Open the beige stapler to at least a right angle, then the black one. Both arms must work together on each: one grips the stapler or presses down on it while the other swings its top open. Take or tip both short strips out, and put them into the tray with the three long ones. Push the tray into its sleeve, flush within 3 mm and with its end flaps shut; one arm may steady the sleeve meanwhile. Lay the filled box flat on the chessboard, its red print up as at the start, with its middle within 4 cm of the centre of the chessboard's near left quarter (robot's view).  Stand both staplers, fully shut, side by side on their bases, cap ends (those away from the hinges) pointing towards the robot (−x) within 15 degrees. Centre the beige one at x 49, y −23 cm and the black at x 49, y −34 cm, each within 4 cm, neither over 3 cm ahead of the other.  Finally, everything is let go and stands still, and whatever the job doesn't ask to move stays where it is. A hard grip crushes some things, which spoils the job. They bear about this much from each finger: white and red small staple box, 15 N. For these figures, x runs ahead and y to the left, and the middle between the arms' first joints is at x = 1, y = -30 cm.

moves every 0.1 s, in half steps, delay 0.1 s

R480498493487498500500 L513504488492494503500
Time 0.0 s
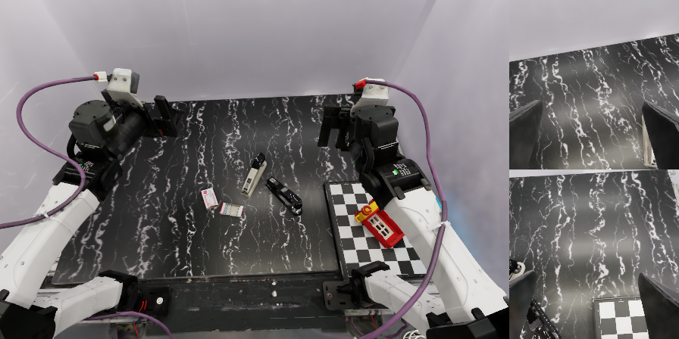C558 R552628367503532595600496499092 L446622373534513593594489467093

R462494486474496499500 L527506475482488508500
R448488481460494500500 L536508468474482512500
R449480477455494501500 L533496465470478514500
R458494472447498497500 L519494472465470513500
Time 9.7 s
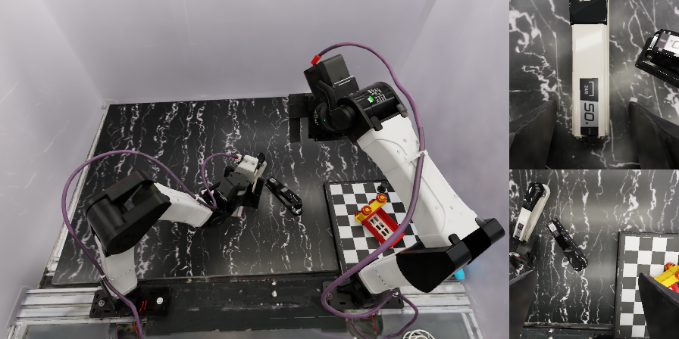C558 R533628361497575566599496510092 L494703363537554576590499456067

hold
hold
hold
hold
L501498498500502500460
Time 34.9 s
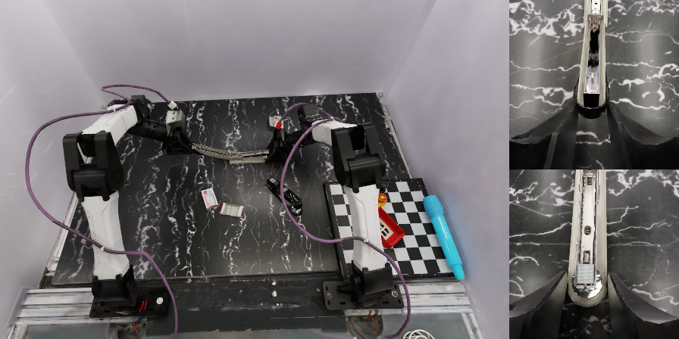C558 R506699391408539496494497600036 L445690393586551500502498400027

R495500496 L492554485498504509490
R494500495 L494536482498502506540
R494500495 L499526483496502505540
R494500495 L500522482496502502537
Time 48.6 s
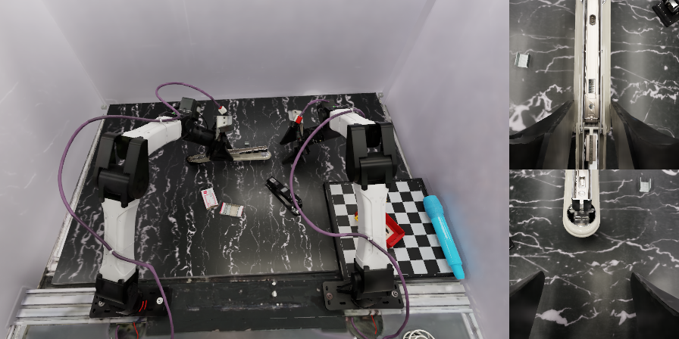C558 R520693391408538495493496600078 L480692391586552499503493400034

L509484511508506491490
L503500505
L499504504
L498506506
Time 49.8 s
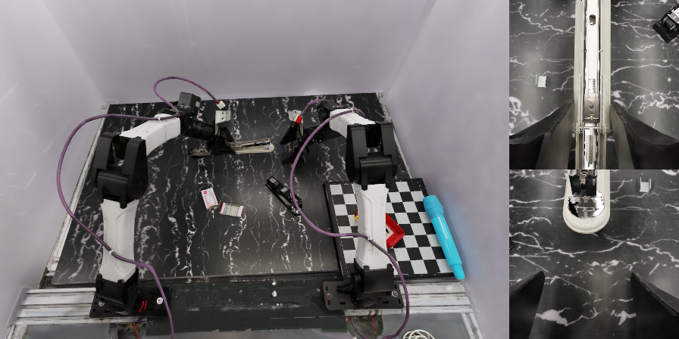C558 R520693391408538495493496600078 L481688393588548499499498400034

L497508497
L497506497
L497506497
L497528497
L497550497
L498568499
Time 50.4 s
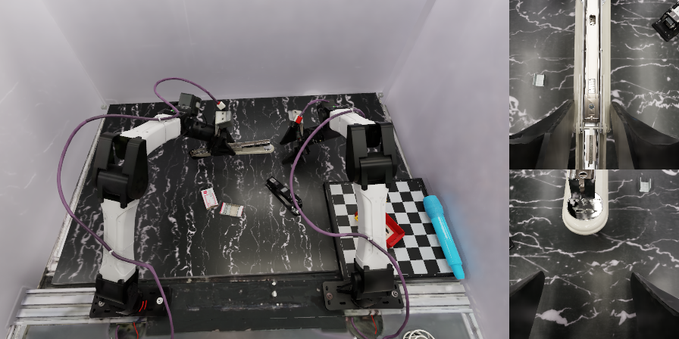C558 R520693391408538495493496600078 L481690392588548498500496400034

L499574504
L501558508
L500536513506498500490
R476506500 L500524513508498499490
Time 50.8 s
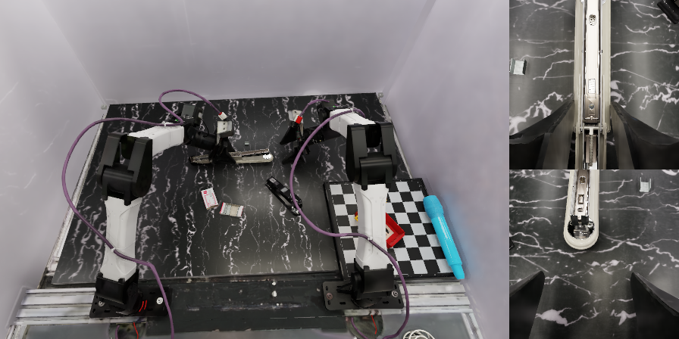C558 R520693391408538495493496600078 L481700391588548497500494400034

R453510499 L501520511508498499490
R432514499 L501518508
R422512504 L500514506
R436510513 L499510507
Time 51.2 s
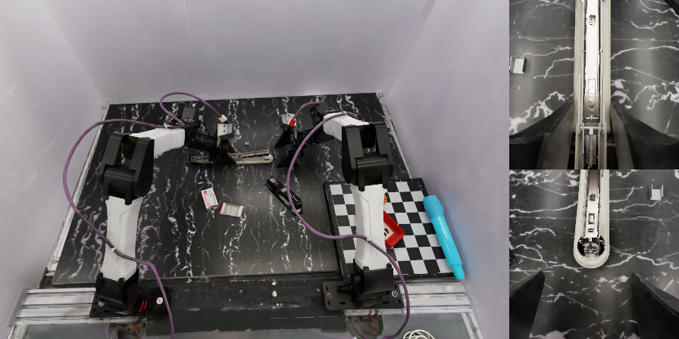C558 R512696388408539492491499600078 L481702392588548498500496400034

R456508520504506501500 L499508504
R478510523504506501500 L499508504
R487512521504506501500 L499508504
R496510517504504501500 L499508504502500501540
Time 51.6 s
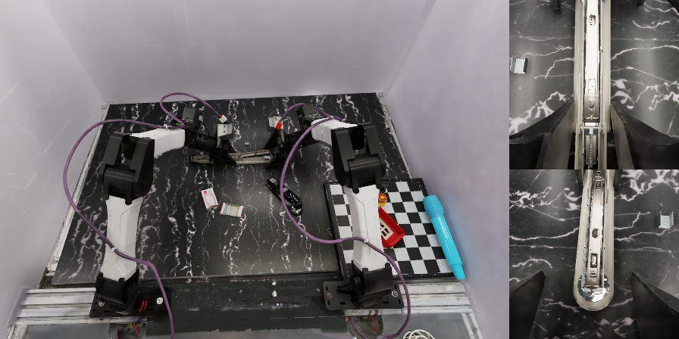C558 R506698389408538493491498600078 L481702392588548498500497400034

R500512513 L497506503500500503540
R502512510 L499506502499500502538
R503512508 L497506500499500502505
R503512505 L497506500
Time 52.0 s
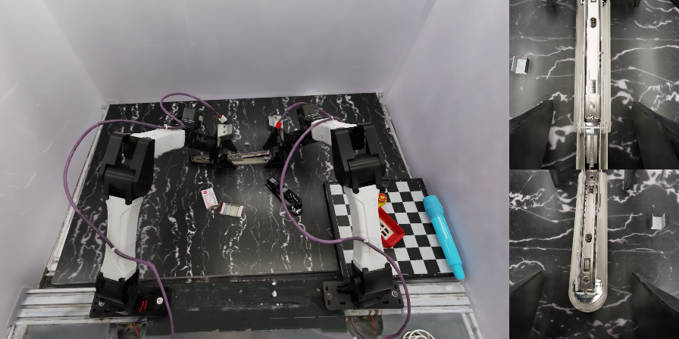C558 R505698390408538494492497600078 L481703392588547499500497400073

R503512505 L499504502
R503512505
R502510504
R502510501
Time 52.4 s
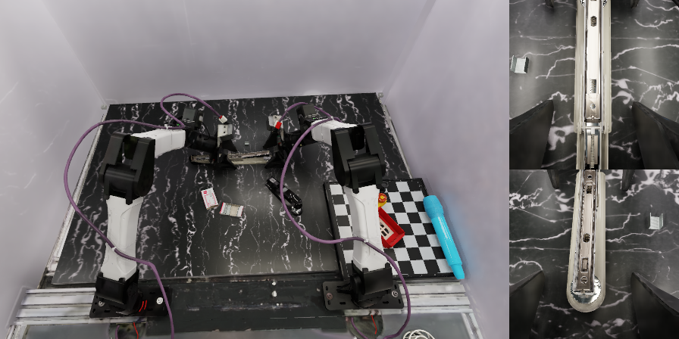C558 R505698391408538495493496600078 L481703393588547499500497400073

R500510500 L487486497
R501510498 L476472498
R501510498498500499460 L454468495
R501510498498500499460 L436464495500500503500
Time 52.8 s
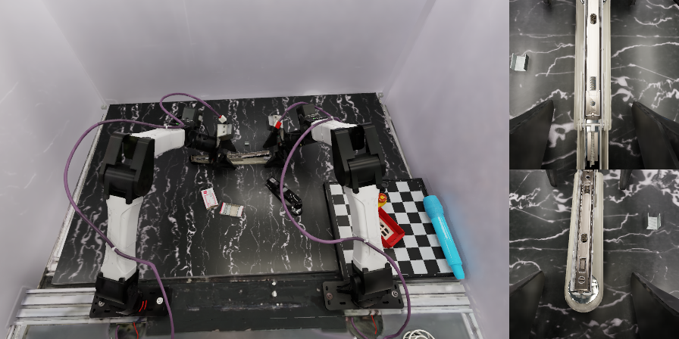C558 R505698391408538495493495600069 L479703393588548498500496400073

R500510497498500499460 L419468493500500506500
R500508497498500499460 L410470491502500507500
R501504498498500499464 L433470489502502507500
R501504498498500499465 L432472487503504508500
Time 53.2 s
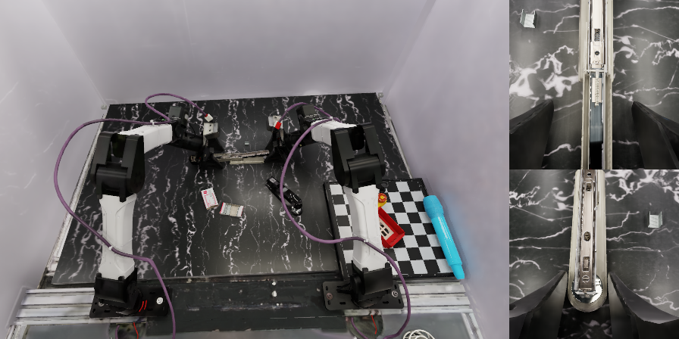C558 R505698391408538495493496600036 L466703393587549499502494400073

R501504498498500499465 L428474486505504510500
R501504498498500499465 L445474487506506508500
L443478490506504508500
R501504498 L446478493506504508500
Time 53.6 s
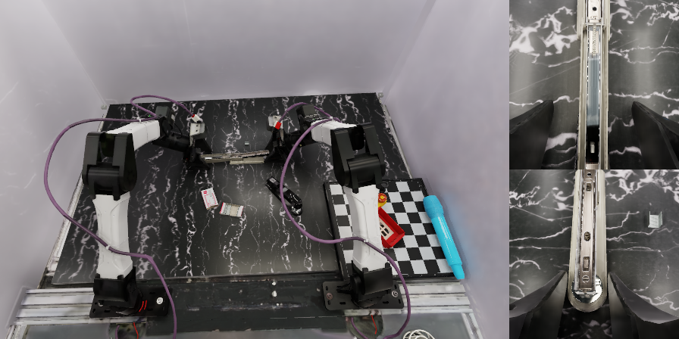C558 R505698391408538495493496600036 L456702392586552498502494400073

L446480493505504507500
L457484492505504507500
L465492488502504507500
L472500486500504506500
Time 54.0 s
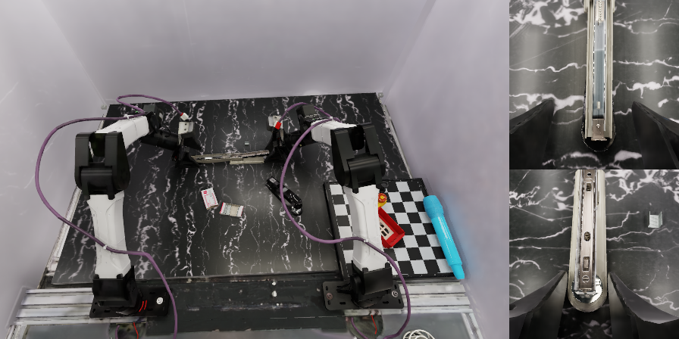C558 R505698391408538495493496600036 L448700393585553500502497400073

L478502489500504506500
L478502492
L480504493
L485512493
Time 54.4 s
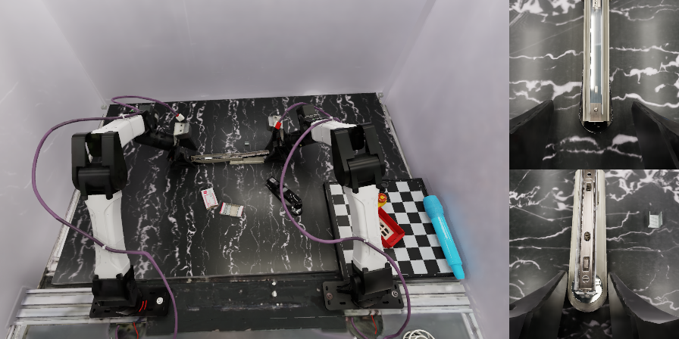C558 R505698391408538495493496600036 L446700392584554500501498400073

L492518493
L497520492
L499514492
L500510494
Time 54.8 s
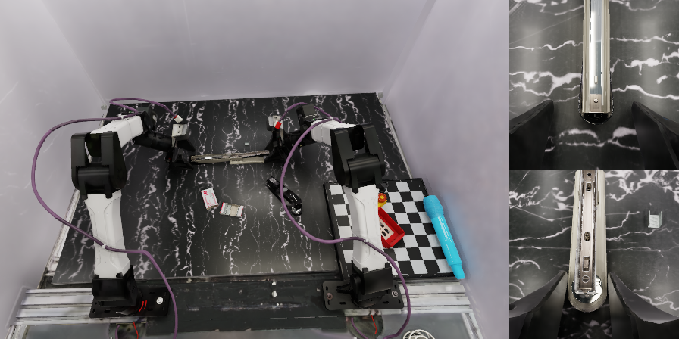C558 R505698391408538495493496600036 L444702392584554499501498400073

L500508494
L500508494
L500506494
L500506494
L500506494
L501504493
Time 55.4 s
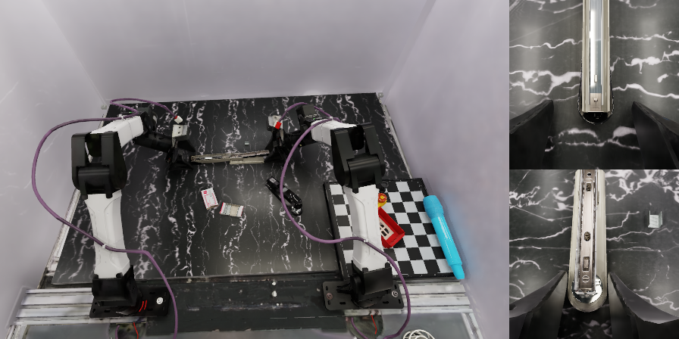C558 R505698391408538495493496600036 L444702392584555499500498400073

L502504494
L502502494
L502502494
L502502494
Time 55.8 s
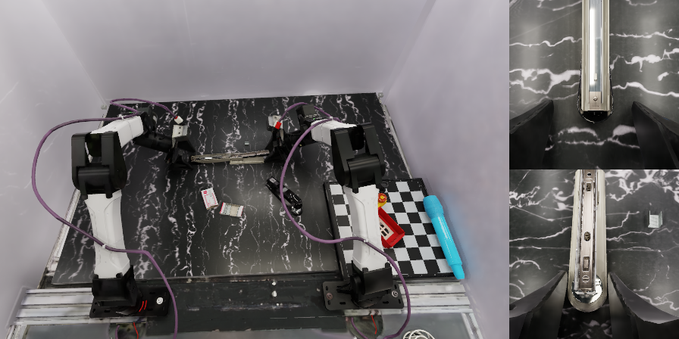C558 R505698391408538495493496600036 L444702392583555499500498400073

L503500497
hold
L503496500
L503496500
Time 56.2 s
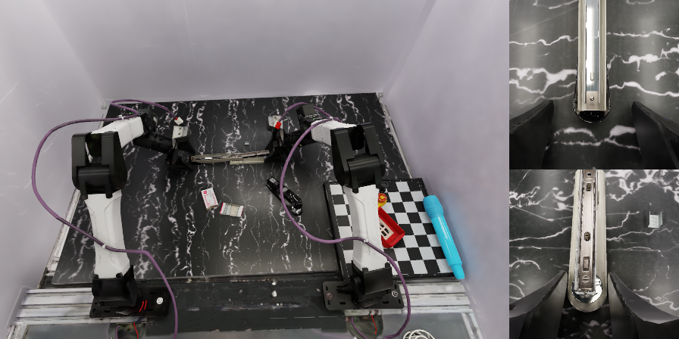C558 R505698391408538495493496600036 L444703391583555499500497400073

L503496500
L502496501
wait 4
L502496501500500500495
L502496501500500500495
L502496501500500500492
L502496501500500500492
L499498502500500500492
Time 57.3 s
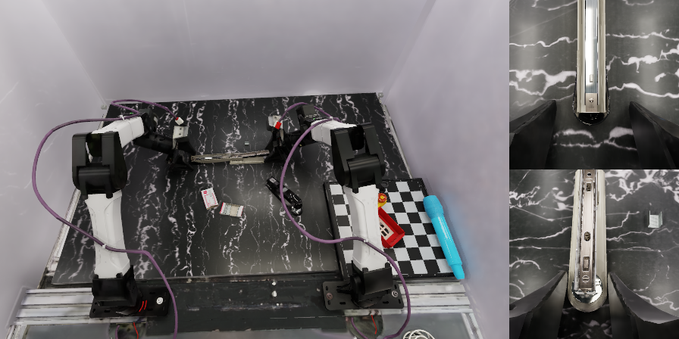C558 R505698391408538495493496600036 L444703391583555498500497400064

L499496502500500500492
L499498502500500500492
L499498502500500500492
L497498503500500500492
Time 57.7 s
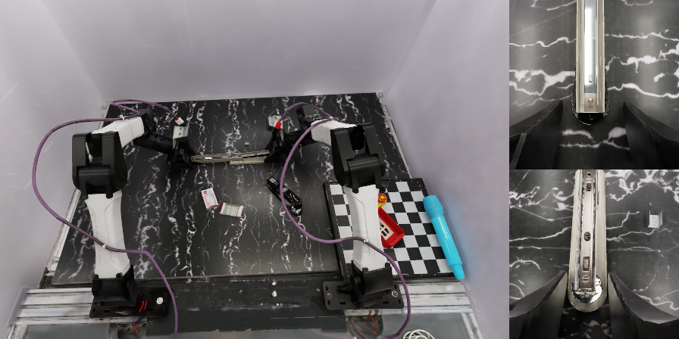C558 R505698391408538495493496600036 L444703391583555498500496400054

L499496504502500501492
L499498504502500501492
L499502502500500500492
L500502500500500500492
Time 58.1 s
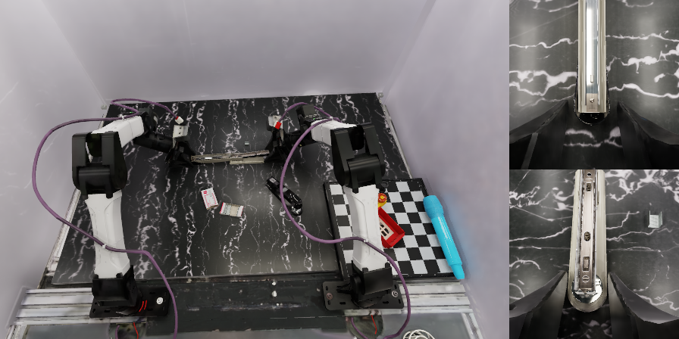C558 R505698391408538495493496600036 L444702391583555498500497400043

L500502500500500500492
L500502500500500500492
L500502500500500500492
L500502500500500500492
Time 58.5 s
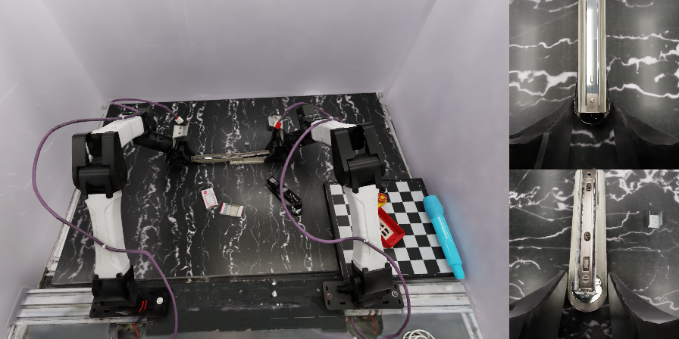C558 R505698391408538495493496600036 L444702391583555498500497400032

L500502500500500500492
L499502502500500500492
L499502502500500500495
L499502502500500500495
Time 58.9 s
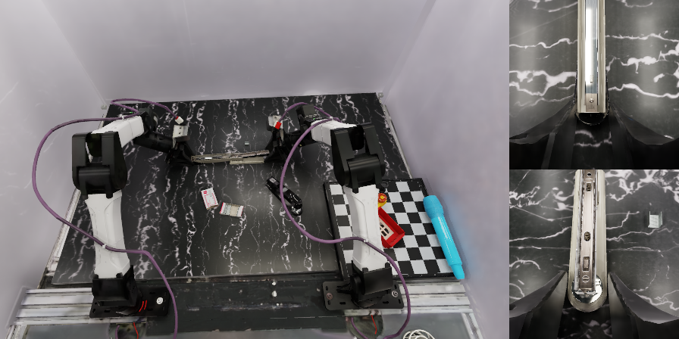C558 R505698391408538495493496600036 L444702391583555498500497400030

L499502502500500500506
hold
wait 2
L499490502
L499478502
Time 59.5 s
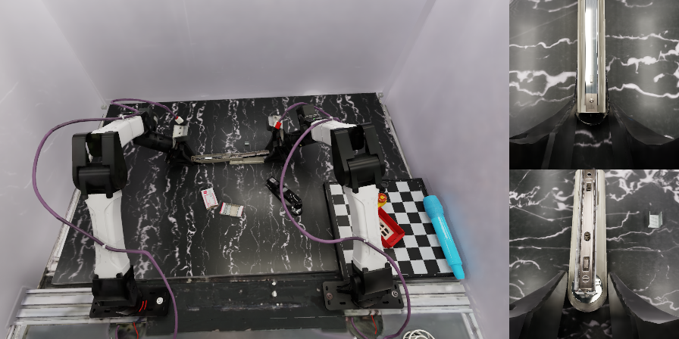C558 R505698391408538495493496600036 L444702391583555498500497400030

L500462500500498497500
L502448501
L507428501502498494500
L514408502502498491500
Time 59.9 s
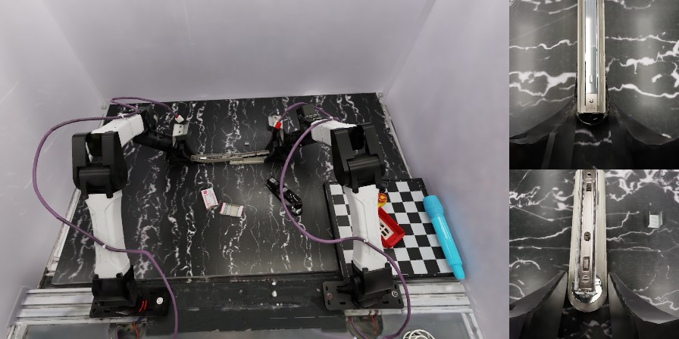C558 R505698391408538495493496600036 L444700391583556497499495400030

L524392502503498490500
L536376502505498488500
L550366503506498487500
L563360504509498484500
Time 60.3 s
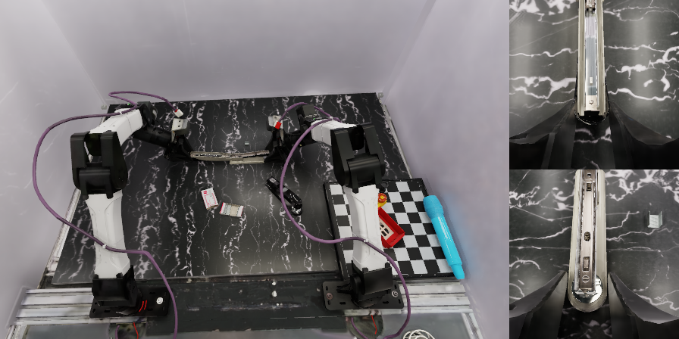C558 R505698391408538495493496600036 L446693392583556496500493400030

L577364503507500482500
L587372501509500481500
L595382500507500480500
L602392498507500477500
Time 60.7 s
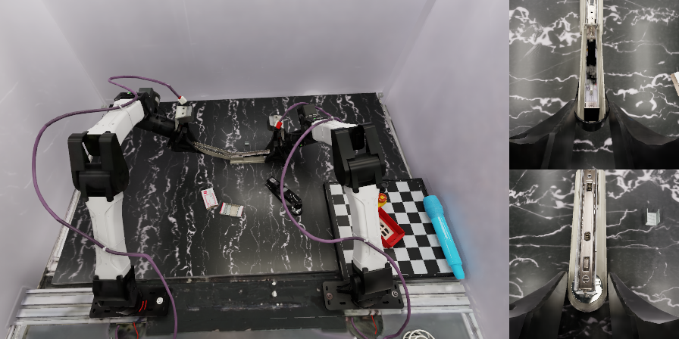C558 R506698391408538496493496600036 L452682393583555498502494400030

L612404499505502475500
R497500497 L618414498505504475500
R497500497 L620430498505504475500
R497500497 L620446498504504477500
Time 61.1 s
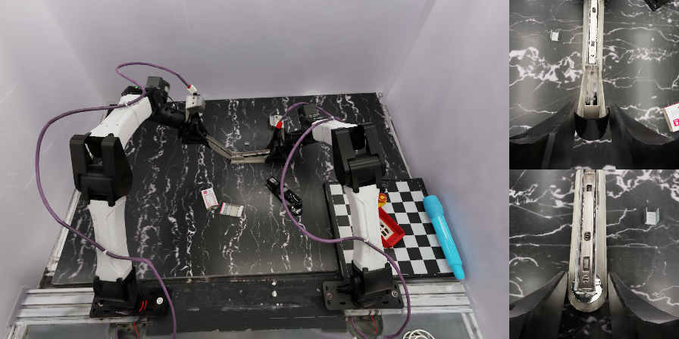C558 R506698391408538496494496600036 L465673393586551499502496400030

R497500497 L618464498503504481500
R497500497 L609478499502502483500
R497500497 L599494498500500484500
R496500499 L592506500499498486500
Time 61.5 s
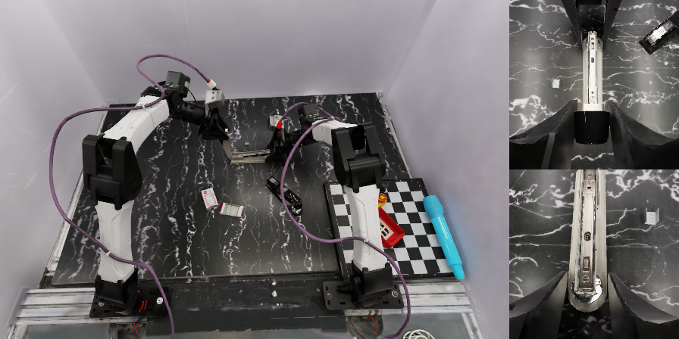C558 R506698391408538496494496600036 L481670394589545498499498400030

R497500497 L588518499498498487500
R497500497 L585528499496498489500
L582542500496498489500
L581554501496498489500
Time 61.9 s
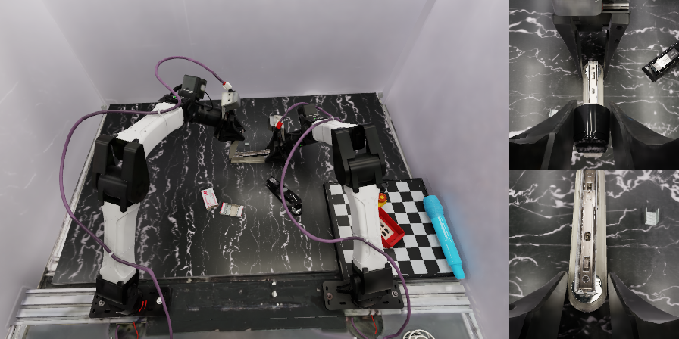C558 R506698391408538496493496600036 L493672394591542499499499400030

L574564500496498489500
L565574501495498490500
L552576500495496490500
L540578500495496493500
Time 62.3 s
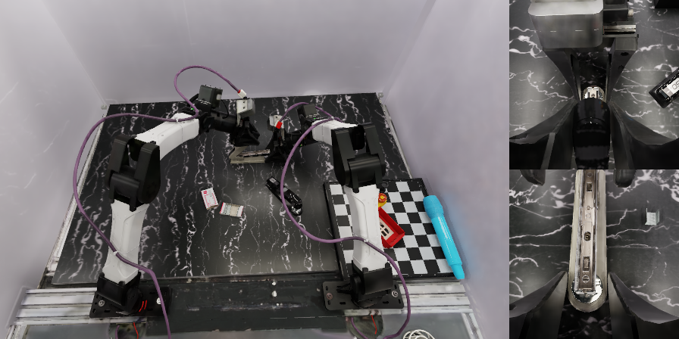C558 R506698391408538495493496600036 L503680394593537498498500400030

L527570499494496495500
L518564500494496495500
L510548501495494496500
L500534500497494497500
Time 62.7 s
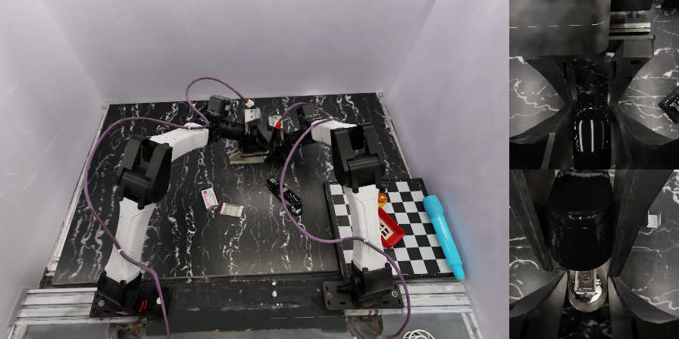C558 R505698391408538495493496600036 L508688394594535498498499400030

L496522499496494499533
L494518500494496500533
L494518500494496500526
L494516500494496500500
